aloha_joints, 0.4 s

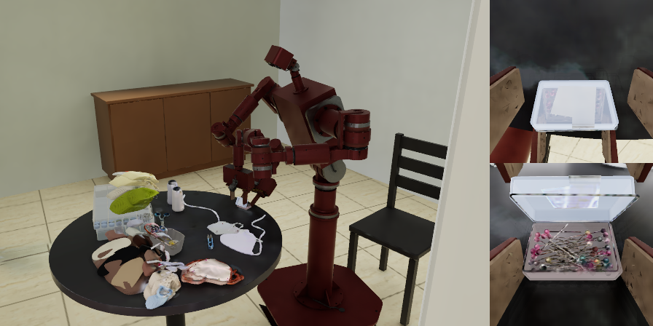R joints -20 99 -26 -109 -12 96 93, 379 -21 20, 72 44 -54, 52 -85 1, 55. L joints -20 105 13 -84 -89 77 -130, 426 7 52, 0 -1 -100, 51 -86 1, 63. Base. Camera 950 1659 850, -30 -89 -34, -95 32 0
[-0.356, 1.826, 0.231, -1.460, -1.555, 1.338, -2.261, 0.85, -0.350, 1.734, -0.462, -1.896, -0.215, 1.672, 1.630, 0.74, 0.000, 0.000, 0.000]

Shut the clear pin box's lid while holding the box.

[-0.351, 1.811, 0.228, -1.449, -1.552, 1.342, -2.238, 0.33, -0.354, 1.731, -0.459, -1.897, -0.218, 1.671, 1.623, 0.65, 0.000, 0.000, 0.000]
